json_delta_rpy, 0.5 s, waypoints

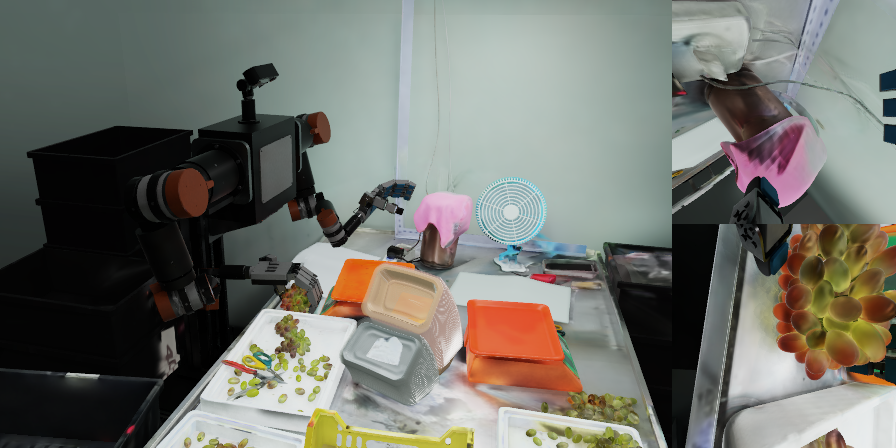R 170 -73 31, 13 9 -99, -92 38 -9, 91, tips -100 -48 145, -131 -157 145, -103 -174 142, -75 -190 139. L 388 476 200, 92 -2 -39, 1 100 -2, 144, tips -105 36 147, -157 205 127, -127 221 126, -94 234 127. Camera 900 -1678 935, -32 88 -34, 94 34 0

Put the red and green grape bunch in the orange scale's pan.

{"right": {"position": {"x": -5.6, "y": 1.4, "z": 25.9}, "rotation": {"roll": 0.3, "pitch": -0.1, "yaw": -0.1}, "grip": 0.92, "thumb": {"thumb_x": -0.9, "thumb_y": 10.3, "thumb_z": 3.3}, "index": {"index_x": -23.6, "index_y": -31.7, "index_z": -10.0}, "middle": {"middle_x": -22.5, "middle_y": -32.6, "middle_z": -9.4}, "ring": {"ring_x": -21.5, "ring_y": -33.6, "ring_z": -8.8}}, "left": {"thumb": {"thumb_x": -0.1, "thumb_y": 0.0, "thumb_z": 0.0}, "ring": {"ring_x": -0.2, "ring_y": 0.3, "ring_z": -0.2}}}
